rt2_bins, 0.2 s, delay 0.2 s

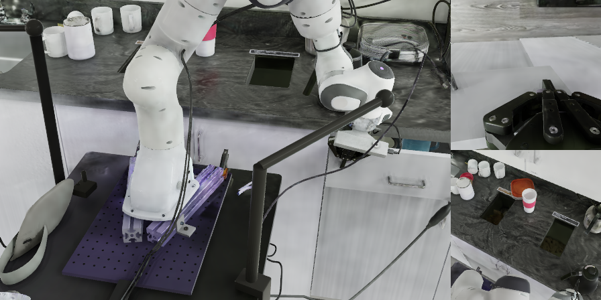R 232 -458 -96, 18 16 -97, -1 99 16, 0. Camera -1092 -395 807, 81 17 -56, 21 -98 0

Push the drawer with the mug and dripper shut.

0 141 129 128 130 114 124 255
